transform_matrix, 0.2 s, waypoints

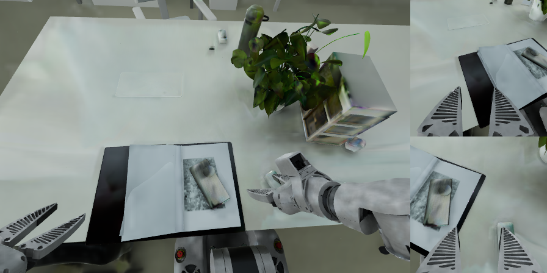R 504 -45 86, 32 15 -94, 42 -91 0, 90. L 446 485 148, 58 -22 -78, -35 -94 0, 69. Camera 399 174 627, 46 -8 -88, -6 -100 6
right matrix: 0.848 0.422 0.322 0.504 0.395 -0.907 0.148 -0.045 0.354 0.002 -0.935 0.086; gripper: 0.090
left matrix: 0.733 -0.354 0.581 0.446 -0.278 -0.935 -0.219 0.485 0.621 -0.001 -0.784 0.148; gripper: 0.069

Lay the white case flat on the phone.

right matrix: 0.834 0.433 0.343 0.496 0.403 -0.902 0.157 -0.080 0.377 0.008 -0.926 0.086; gripper: 0.086
left matrix: 0.732 -0.357 0.581 0.446 -0.282 -0.934 -0.220 0.485 0.621 -0.003 -0.784 0.147; gripper: 0.070
